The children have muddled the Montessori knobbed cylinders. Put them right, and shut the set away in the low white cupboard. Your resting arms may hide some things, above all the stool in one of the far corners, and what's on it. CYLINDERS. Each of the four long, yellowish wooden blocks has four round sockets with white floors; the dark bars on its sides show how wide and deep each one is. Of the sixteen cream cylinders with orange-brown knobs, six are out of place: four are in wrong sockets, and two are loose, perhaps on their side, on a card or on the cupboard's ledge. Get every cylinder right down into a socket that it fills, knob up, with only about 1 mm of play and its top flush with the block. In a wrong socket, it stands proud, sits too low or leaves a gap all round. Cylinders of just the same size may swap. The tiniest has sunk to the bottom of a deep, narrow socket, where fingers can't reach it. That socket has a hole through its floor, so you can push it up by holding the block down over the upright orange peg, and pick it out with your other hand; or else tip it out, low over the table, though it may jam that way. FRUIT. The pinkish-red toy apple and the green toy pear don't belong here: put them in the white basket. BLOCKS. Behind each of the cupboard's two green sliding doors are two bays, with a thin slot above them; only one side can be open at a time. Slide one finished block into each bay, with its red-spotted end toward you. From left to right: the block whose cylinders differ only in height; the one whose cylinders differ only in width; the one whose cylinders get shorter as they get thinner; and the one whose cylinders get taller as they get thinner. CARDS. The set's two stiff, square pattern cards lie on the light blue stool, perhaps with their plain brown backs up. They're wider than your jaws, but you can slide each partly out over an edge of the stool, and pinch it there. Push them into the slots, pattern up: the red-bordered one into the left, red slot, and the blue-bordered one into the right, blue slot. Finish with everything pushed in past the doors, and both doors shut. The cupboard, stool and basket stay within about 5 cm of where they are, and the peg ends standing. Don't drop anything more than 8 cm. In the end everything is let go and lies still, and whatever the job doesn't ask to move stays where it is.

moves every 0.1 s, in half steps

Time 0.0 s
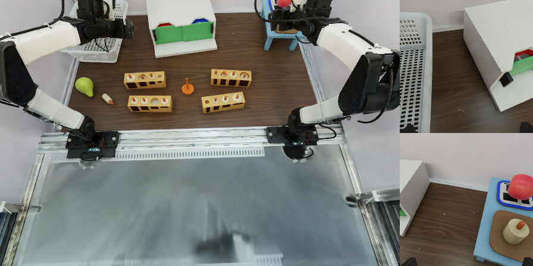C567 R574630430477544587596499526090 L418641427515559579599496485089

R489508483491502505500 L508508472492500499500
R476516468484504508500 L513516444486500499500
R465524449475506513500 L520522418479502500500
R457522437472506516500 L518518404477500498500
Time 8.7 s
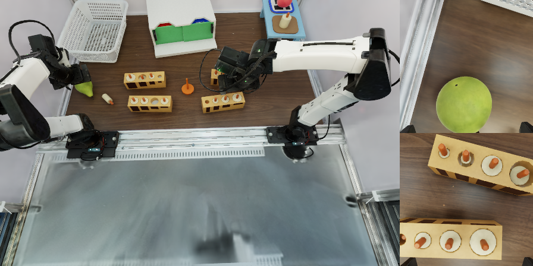C567 R529658366492591540598500519090 L369669382485588544595500531089

L490536513
L491524521507502502500
L491526521507500502500
L492524515
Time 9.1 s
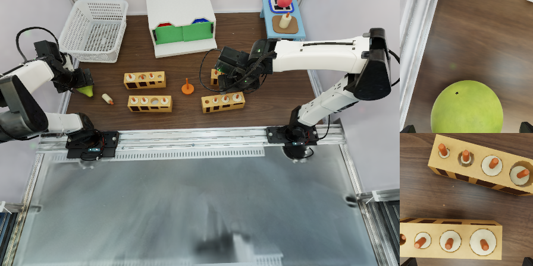C567 R529658366492591540598500519090 L368675383485589544595500531089

L494516515507500502500
L494512515507500502500
L495512512
L495514509
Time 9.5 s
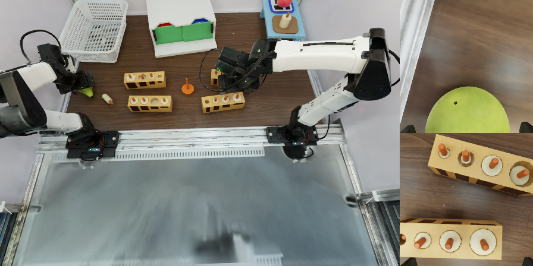C567 R529658366492591540598500519090 L368678384485588545595500531089

L495514509
L496514508
L496508508
L498502507
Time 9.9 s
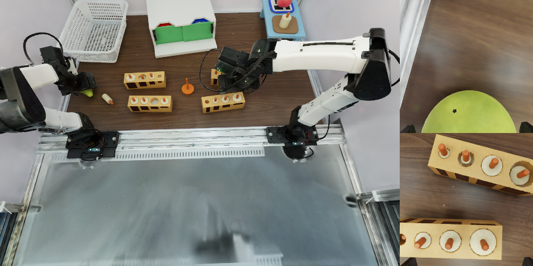C567 R529658366492591540598500519090 L367681384485588545595500531089

L498496507
L498496504
hold
hold
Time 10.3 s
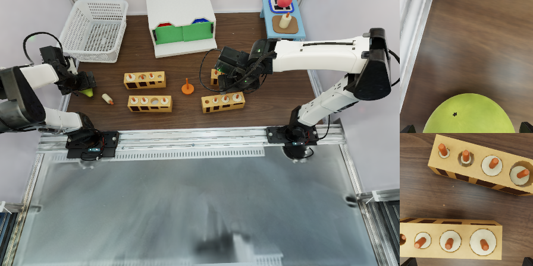C567 R529658366492591540598500519090 L367681385485588546595500531089

L498498501500500500460
L498500501500500500460
L498500501500500500460
L498500501500500500460
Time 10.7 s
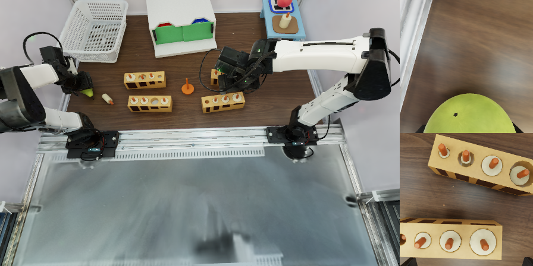C567 R529658366492591540598500519090 L367681385485588546595500531065

L498498501500500500460
L500498500500500500460
L500470503
L501444502
L500422503
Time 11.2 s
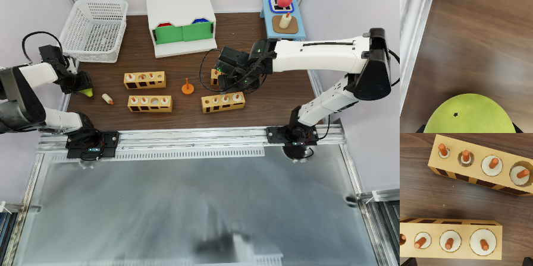C567 R529658366492591540598500519090 L367678385485588545595500531065

L498406504
L500430500
L504462492
L505486488
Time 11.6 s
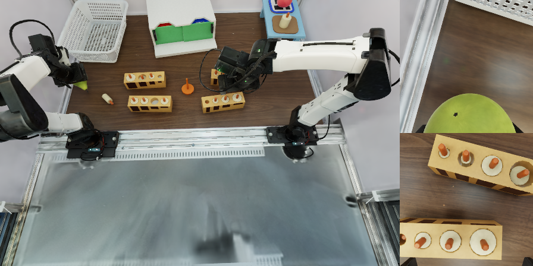C567 R529658366492591540598500519090 L367670386485587546595500531065

L504490492
L502486499
L500484503
L498482504
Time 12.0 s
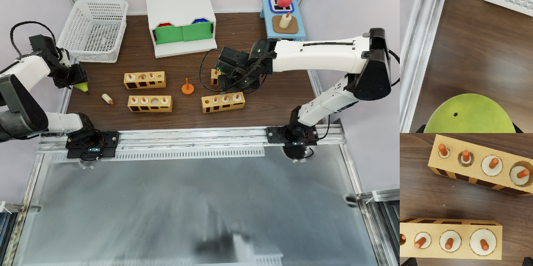C567 R529658366492591540598500519090 L367670384485588544595500531065

L498482507
L500488506
hold
hold
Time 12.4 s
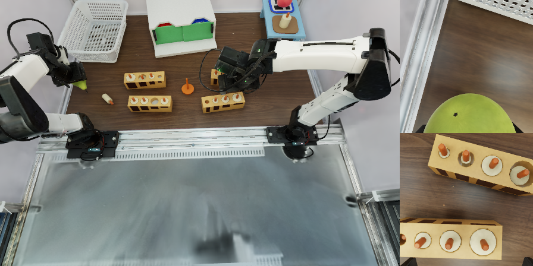C567 R529658366492591540598500519090 L367668385485588546595500531065

hold
L501478523501504502490
L503454544504506502490
L505424574504510502490
L508412590504512502490
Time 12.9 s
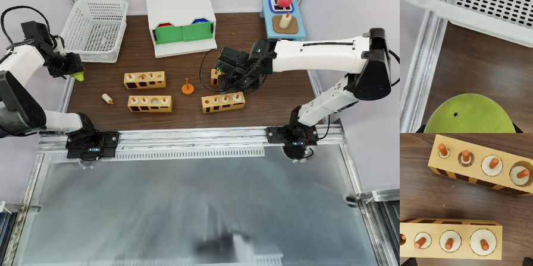C567 R529658366492591540598500519090 L367659393485585550596500528065

L507416596501512502490
L509424594500510500490
L509448589497508500490
L510470583497508500490
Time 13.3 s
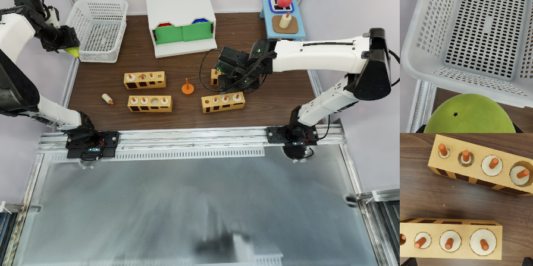C567 R529658366492591540598500519090 L367644410487583555597500522065

L510484578497506500490
L509498579497506500490
L507500586500504500490
L506502591501504502490
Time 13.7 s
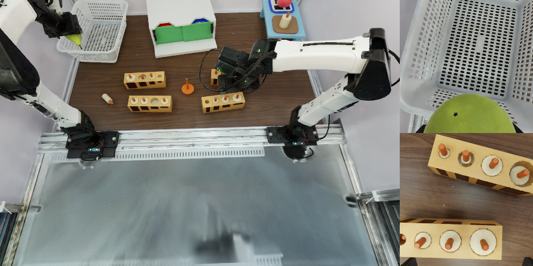C567 R529658366492591540598500519090 L369642423490583555598500518065

L506506594503504500490
L507506599504504502490
L507508599506504500490
L507510601507502502490
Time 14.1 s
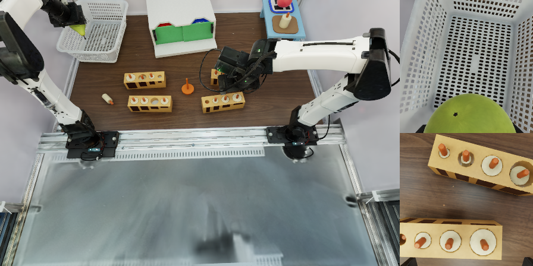C567 R529658366492591540598500519090 L369642437491582556599500515065

L507510601508502501490
L505510603508502501490
L506510604508502501490
L506512604508500501490
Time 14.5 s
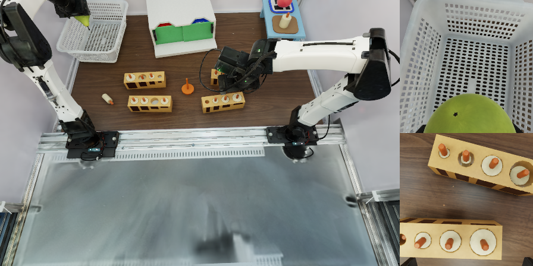C567 R529658366492591540598500519090 L370643452492580559599500513065

L508516600508500501490
L509546579
L506574557
L504576536
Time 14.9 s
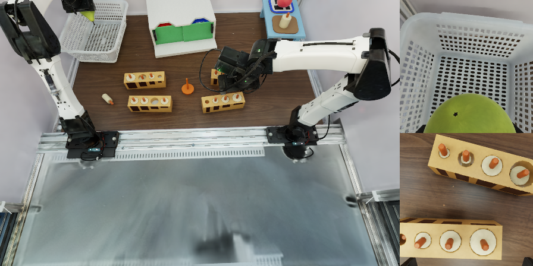C567 R529658366492591540598500519090 L371647463493579561599500512065

L502584527
L503598516
L503600510
L502602509
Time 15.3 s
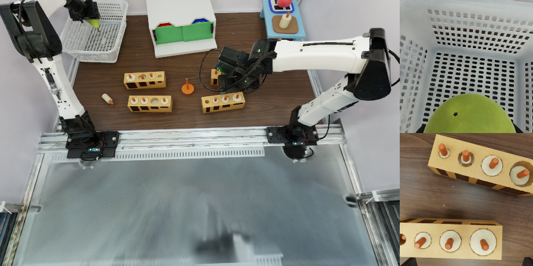C567 R529658366492591540598500519090 L371657464493579561599500512065

L503590513
L503582513506498500490
L503576510
L502560509
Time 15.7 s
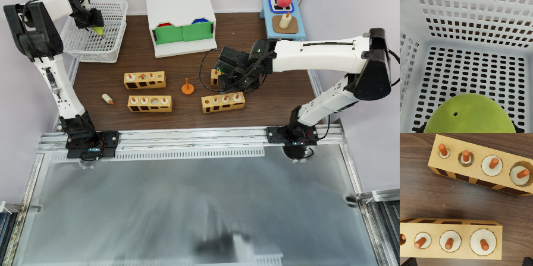C567 R529658366492591540598500519090 L371667465493579561599500512065

L504552507
L502548506
L504552502
L504556499
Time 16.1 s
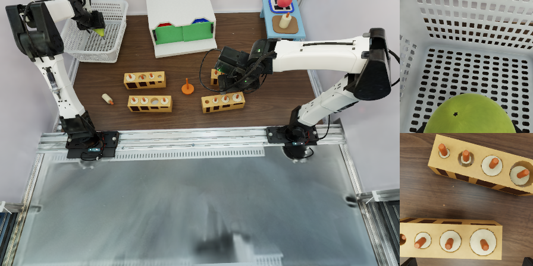C567 R529658366492591540598500519090 L371670466492577563599500512065

L503558497
L503556497
L505554496
L505550496
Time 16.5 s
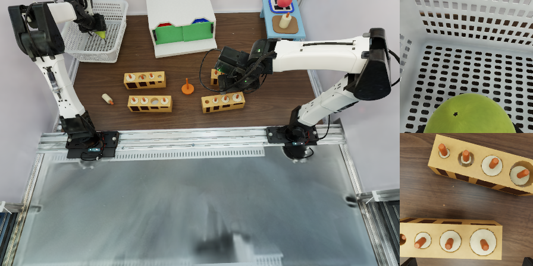C567 R529658366492591540598500519090 L371673466493577563599500512065

L503544495
L505538496
L503536495
L503536495
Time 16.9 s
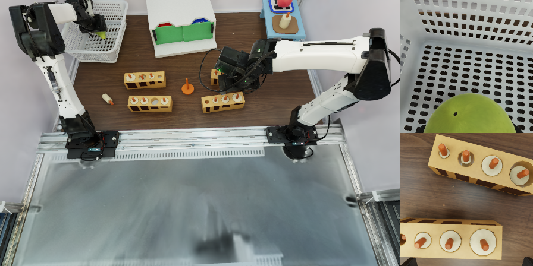C567 R529658366492591540598500519090 L371673466492577563599500512065

L505536493
L505534493
L503524495
L500508500
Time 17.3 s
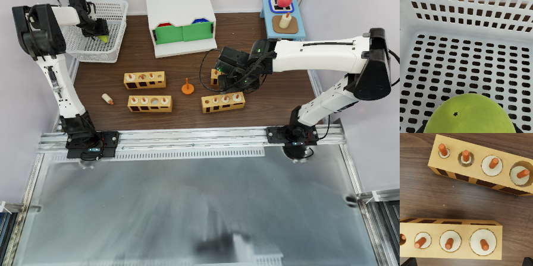C567 R529658366492591540598500519090 L372678465493578562599499512065

hold
hold
hold
hold
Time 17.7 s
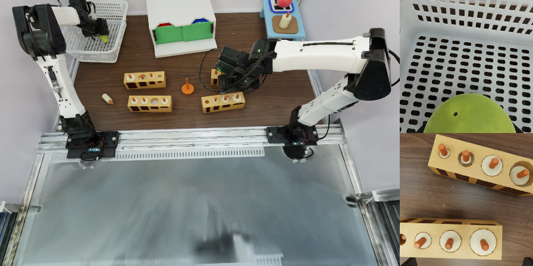C567 R529658366492591540598500519090 L372678465492578562599499513065

L499500498498500501525
L499500498498500501525
L499500498500500500524
hold
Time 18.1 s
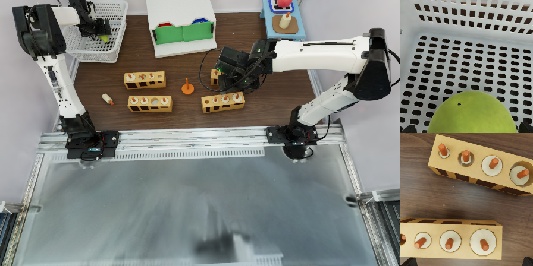C567 R529658366492591540598500519090 L371678465492578562599500513088

hold
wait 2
L502466499
L500434500
L500390500
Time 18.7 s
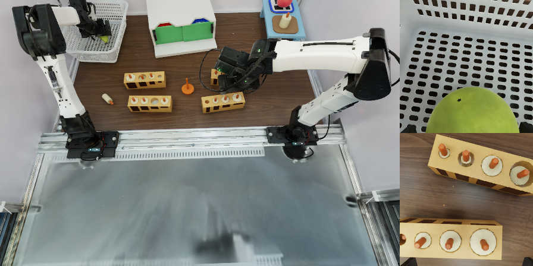C567 R529658366492591540598500519090 L371678464492580560599500513088

L500342506
L499352508508500501500
L500338500507500502500
L502336490
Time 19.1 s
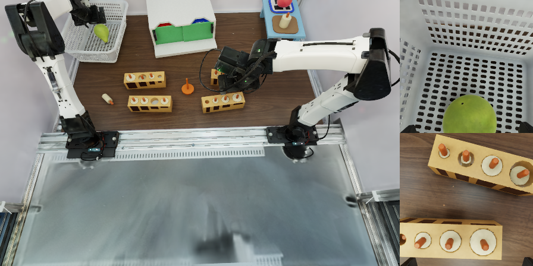C567 R529658366492591540598500519090 L371662467492579561599500513088

L523348465500502500500
L542362438
L562410409493504498500
L567436402493504498500
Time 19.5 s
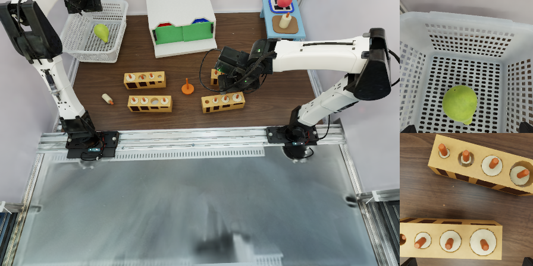C567 R529658366492591540598500519090 L377646461494579561599500511088

L564456405
L556470411496500498500
L554472415499500498500
L554464421502500499500
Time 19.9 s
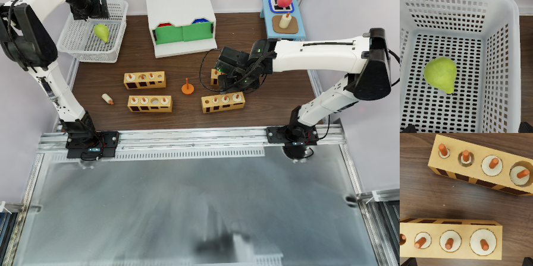C567 R529658366492591540598500519090 L388646448496582557600500508088

L554462421502502499471
L554460421504502499471
L553466419503504500480
L553472417500504500473
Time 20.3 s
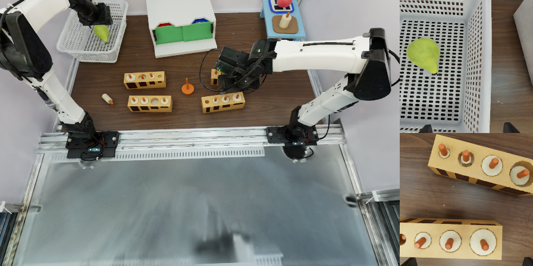C567 R529658366492591540598500519090 L397644437499582557600499504056

L551474421500504500474
L551478421500506500482
L550488416498506501493
L550492416498508501493
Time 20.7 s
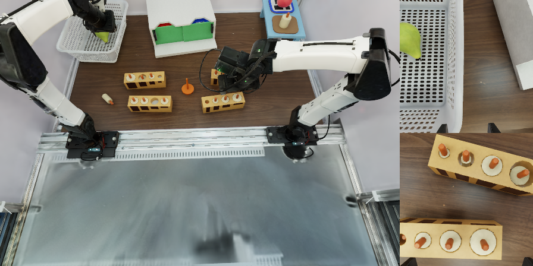C567 R529658366492591540598500519090 L407643425502583556600499498031

L548496418498508501495
L547506422498508501500
L544516424498508501500
L543524427500510500500
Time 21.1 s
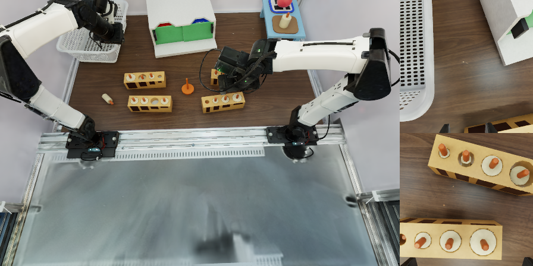C567 R529658366492591540598500519090 L417647413505585553599500490029

L540530435503510500500
L539532444504510499500
L540534451507510499500
L539532457509510498500
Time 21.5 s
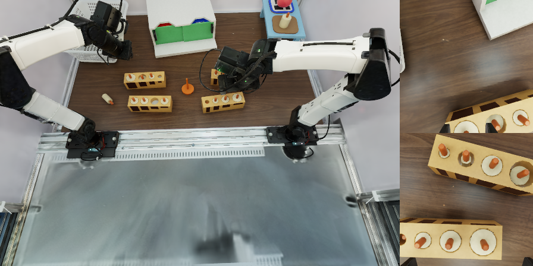C567 R529658366492591540598500519090 L423656402509587549598501481029

L536528462509508498500
L531518471509506495500
L526510481509504495500
L517504489509502495500
